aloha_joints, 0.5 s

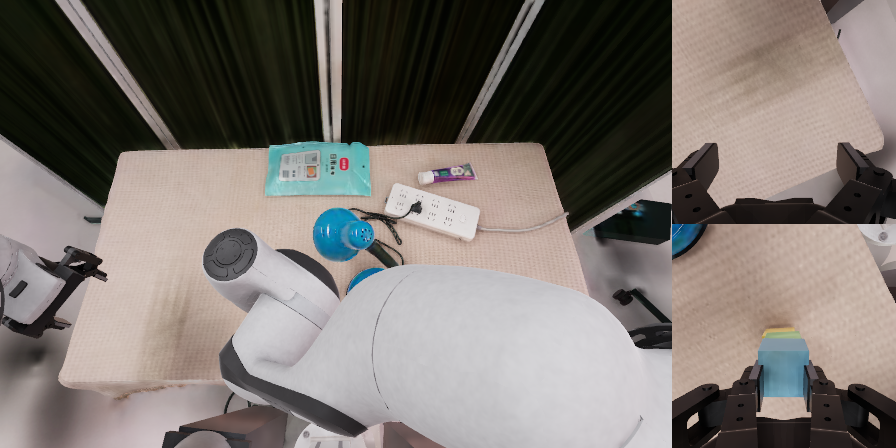R joints 5 16 44 -137 -20 146 136, 313 140 107, 0 -1 -100, -90 43 0, 26. L joints 20 -32 19 -161 13 130 95, 271 459 218, 0 0 -100, -93 38 0, 83. Camera 187 -4 840, 40 6 -92, 10 -99 -2
[0.342, -0.552, 0.339, -2.815, 0.225, 2.273, 1.656, 0.97, 0.094, 0.271, 0.776, -2.385, -0.353, 2.549, 2.372, 0.31]

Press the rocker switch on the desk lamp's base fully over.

[0.342, -0.552, 0.339, -2.815, 0.225, 2.273, 1.656, 0.98, 0.086, 0.277, 0.784, -2.372, -0.344, 2.542, 2.362, 0.71]
